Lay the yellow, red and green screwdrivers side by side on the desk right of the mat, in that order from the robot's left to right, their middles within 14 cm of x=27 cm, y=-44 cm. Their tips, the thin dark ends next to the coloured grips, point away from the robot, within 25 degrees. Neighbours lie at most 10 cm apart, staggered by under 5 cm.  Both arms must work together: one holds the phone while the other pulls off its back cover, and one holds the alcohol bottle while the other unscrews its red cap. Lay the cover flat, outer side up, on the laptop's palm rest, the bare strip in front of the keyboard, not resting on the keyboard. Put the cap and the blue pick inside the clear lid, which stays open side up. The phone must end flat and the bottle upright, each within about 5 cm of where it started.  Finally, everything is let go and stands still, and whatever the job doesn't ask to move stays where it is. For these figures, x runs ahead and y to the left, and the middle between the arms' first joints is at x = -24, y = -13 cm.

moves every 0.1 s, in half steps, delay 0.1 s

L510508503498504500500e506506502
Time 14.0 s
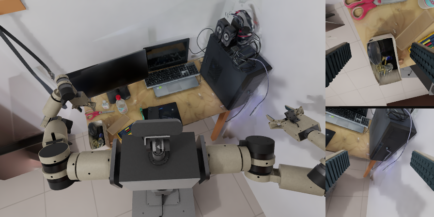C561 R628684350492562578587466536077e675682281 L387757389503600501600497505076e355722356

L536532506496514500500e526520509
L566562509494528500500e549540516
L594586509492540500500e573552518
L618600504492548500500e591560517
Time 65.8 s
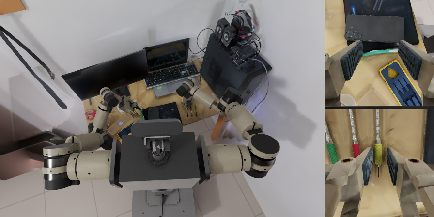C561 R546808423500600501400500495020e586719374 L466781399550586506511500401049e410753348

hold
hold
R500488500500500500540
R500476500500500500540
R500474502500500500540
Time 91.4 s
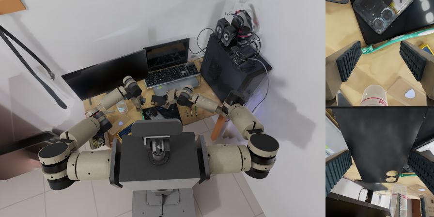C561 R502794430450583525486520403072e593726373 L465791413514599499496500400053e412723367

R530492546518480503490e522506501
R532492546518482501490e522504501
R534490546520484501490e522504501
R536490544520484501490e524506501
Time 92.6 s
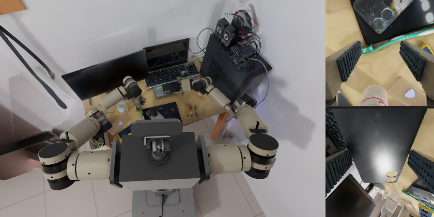C561 R523788457439569538518559421072e605728373 L465791413514599499496500400053e412723367

R527492523514494499490e514502499
R523494521510496499490e510502499
R519496517508498498490e506502500
R513496513508498498490e508502498
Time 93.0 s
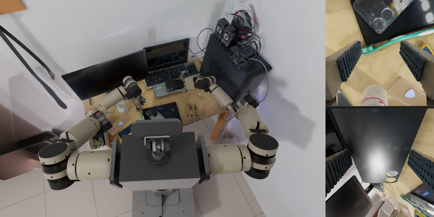C561 R528787462438567541522565427072e607729373 L465791413514599499496500400053e412723367

R510498506e504500500
R504498502e502500500
hold
hold
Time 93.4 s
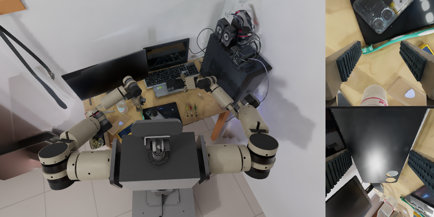C561 R529786463438566542523567429072e608729373 L465791413514599499496500400053e412723367

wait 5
R500512504
R498524508
R496524508
R496524506
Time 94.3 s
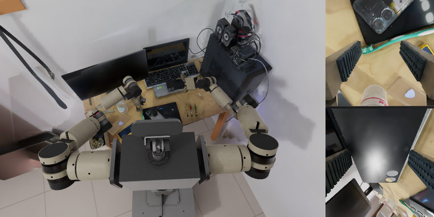C561 R530790465438566543523567430072e605729373 L465791413514599499496500400053e412723367

R496524506
R498524508
R498516506
R496512502
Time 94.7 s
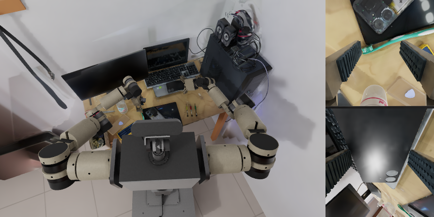C561 R529795466438566543523567429072e599728373 L465791413514599499496500400053e412723367

R498516502
R498510502
R498502500500500500514
R498500500500500500505
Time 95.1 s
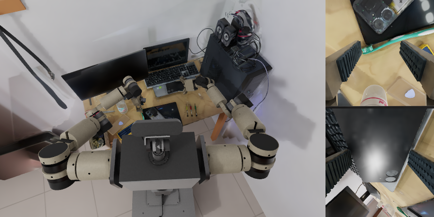C561 R529798466438566543523567429072e596726374 L465791413514599499496500400053e412723367

hold
hold
hold
hold
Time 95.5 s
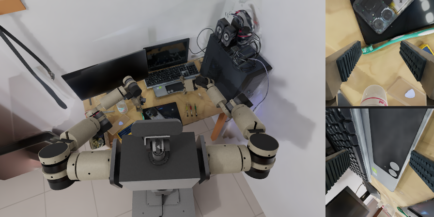C561 R529798466438566543523567429075e596726374 L465791413514599499496500400053e412723367

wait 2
R502488498
R504476496
R508478496
R508476496
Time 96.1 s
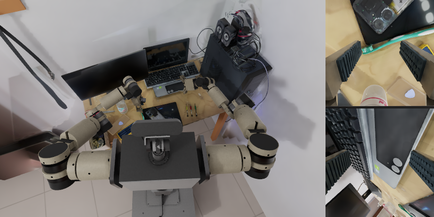C561 R529794466438566543523567429075e600728374 L465791413514599499496500400053e412723367

R508474496
R506476496
R504482498
R504492500
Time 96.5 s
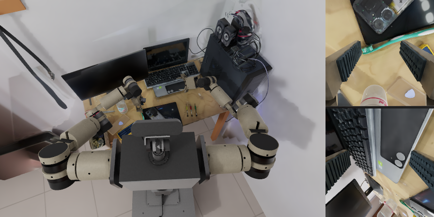C561 R530789465438566543523567429075e606728374 L465791413514599499496500400053e412723367

hold
hold
hold
L498498500500498500500e498500500
L498490498500492500500e496502500
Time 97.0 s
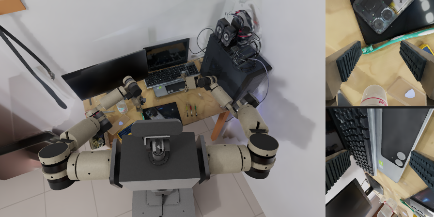C561 R530788465438566543523567429075e606728374 L465791413514599500496500400053e412723367

L496478496498486498500e492502502
L492468496498480498500e486502501
L486458495500474498500e484504501
L482452493500470498500e480504501
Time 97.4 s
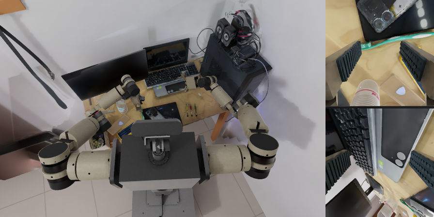C561 R530788465438566543523567429075e607728374 L464785412515599500509499400053e410723367

L478448491498468498500e478502503
L472442493500464496500e476504503
L464440492502460496500e474506501
L458442490502460496500e474506501
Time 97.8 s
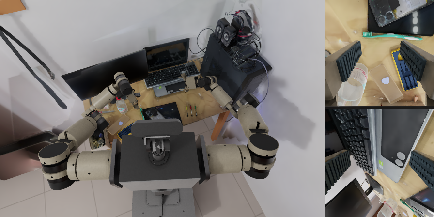C561 R531788465438566543523567429075e607728374 L458773410516599505536498407053e405724367

L456442492504460496500e474504501
L452444492504460496500e474502501
L450448491506460496500e476502501
L450454491506462496500e476504499
